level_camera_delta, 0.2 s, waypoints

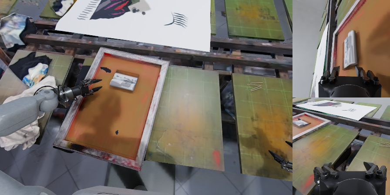R 542 699 105, -33 59 74, 91 0 41, 89. L -262 820 472, 71 42 56, -13 87 -48, 47. Camera 896, 0 91 43, 100 0 0

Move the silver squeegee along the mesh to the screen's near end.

L530510500500501500499
